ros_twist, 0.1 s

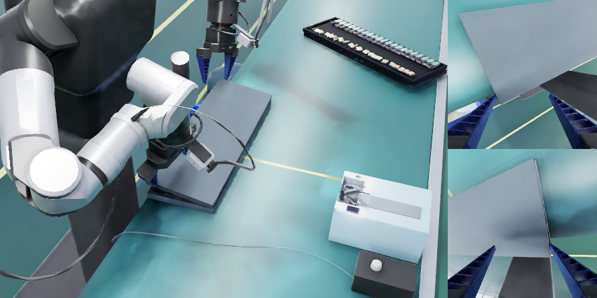R 193 -75 67, -9 28 -95, -26 -93 -25, 103. L 150 320 75, 9 -38 -92, -26 -90 35, 103. Camera 619 -866 819, -28 74 -62, 94 35 0

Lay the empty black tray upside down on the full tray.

right_twist: {linear: {x: 0.004, y: -0.003, z: -0.002}, angular: {x: 0.00, y: 0.00, z: 0.00}}
right_gripper: {position: 0.103}
left_twist: {linear: {x: -0.001, y: 0.004, z: -0.007}, angular: {x: 0.00, y: 0.00, z: 0.00}}
left_gripper: {position: 0.103}
